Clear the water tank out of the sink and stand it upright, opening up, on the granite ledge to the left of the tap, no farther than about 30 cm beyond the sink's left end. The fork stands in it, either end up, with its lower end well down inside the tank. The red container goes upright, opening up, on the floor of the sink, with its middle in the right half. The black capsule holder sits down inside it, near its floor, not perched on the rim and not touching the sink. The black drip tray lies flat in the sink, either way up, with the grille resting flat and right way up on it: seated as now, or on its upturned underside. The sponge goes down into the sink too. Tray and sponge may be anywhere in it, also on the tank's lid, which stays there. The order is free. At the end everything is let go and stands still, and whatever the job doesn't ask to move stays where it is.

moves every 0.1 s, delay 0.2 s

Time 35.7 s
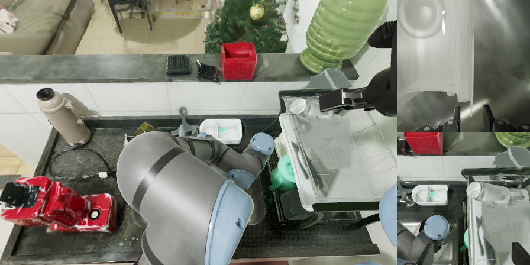C557 R578591329501588548600498502088 L551732337495600492551509585030

L500511499
L500510499
L500509499
L500508499
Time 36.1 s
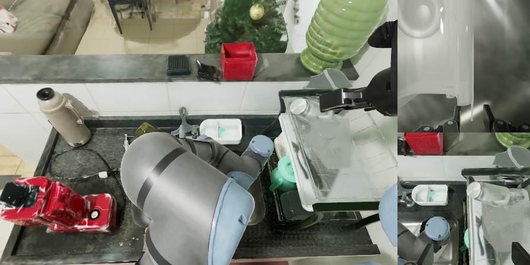C557 R578591329501588548600498502088 L551735336495600492552509585030

L500507499
L500507499
L501505499
L501505499
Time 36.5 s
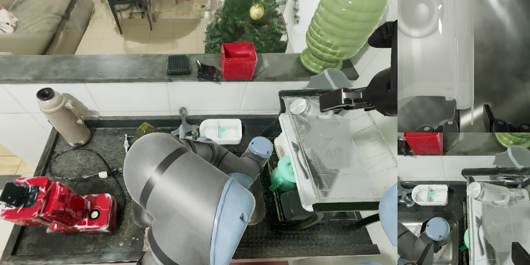C557 R578591329501588548600498502088 L551737336495600492552509585030

L501504499
L501504499
L500504499
L500504500
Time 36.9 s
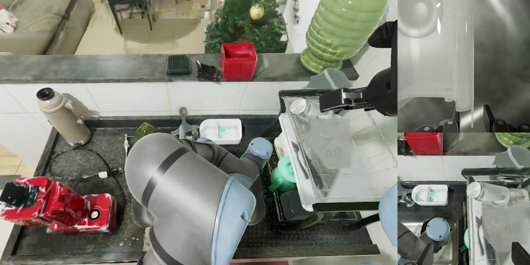C557 R578591329501588548600498502088 L551738336495600492552509585030

L500504500
L500504500
L500504500
L500504499
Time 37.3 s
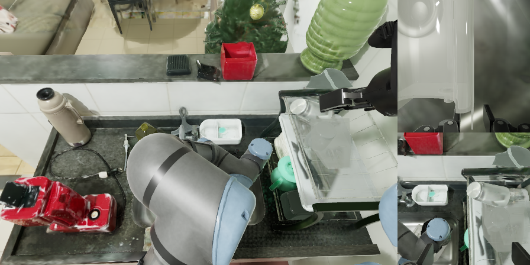C557 R578591329501588548600498502088 L551739336495600492552509585030

L500504499
L500504499
L500504500
L500503500
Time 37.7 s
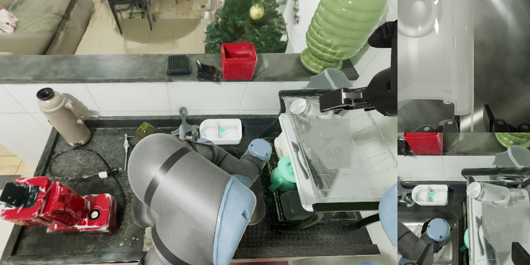C557 R578591329501588548600498502088 L551740336495600493552509585030

hold
hold
hold
hold
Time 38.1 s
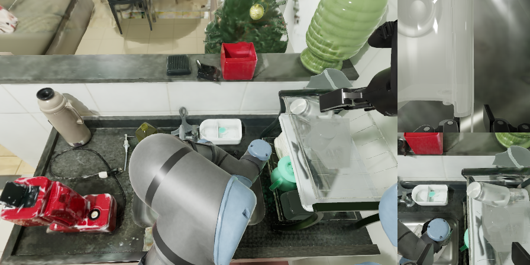C557 R578591329501588548600498502088 L551741336495600493552509585030

hold
L500500499500500500470
L500500499500500500470
L500500499500500500470
L500500499
L500500499500500500480
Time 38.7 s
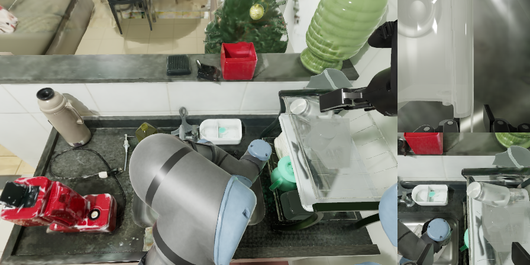C557 R578591329501588548600498502088 L551741336495600493552509585020

L500500499500500500495
hold
hold
hold
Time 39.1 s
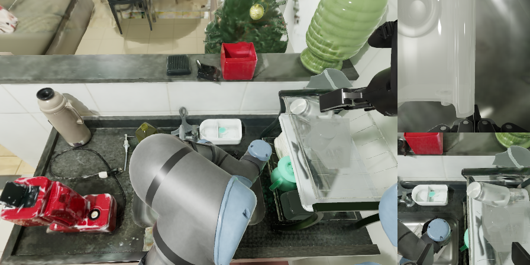C557 R578591329501588548600498502088 L551741336495600493552509585003

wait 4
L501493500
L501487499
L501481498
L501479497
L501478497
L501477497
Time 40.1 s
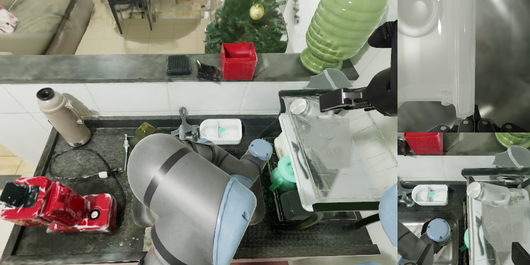C557 R578591329501588548600498502088 L551738336495600493552509585003

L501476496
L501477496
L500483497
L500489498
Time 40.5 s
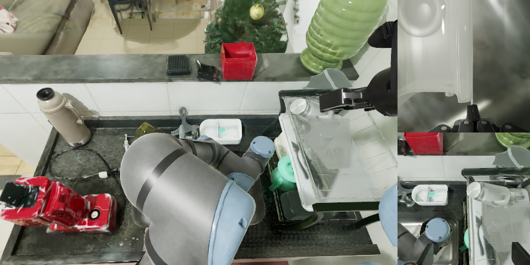C557 R578591329501588548600498502088 L552732335495600493552509585000

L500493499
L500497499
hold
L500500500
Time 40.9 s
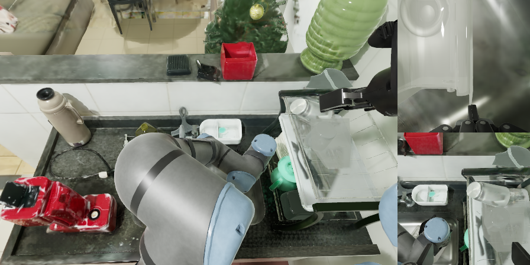C557 R578591329501588548600498502088 L552730335495600493552509585000

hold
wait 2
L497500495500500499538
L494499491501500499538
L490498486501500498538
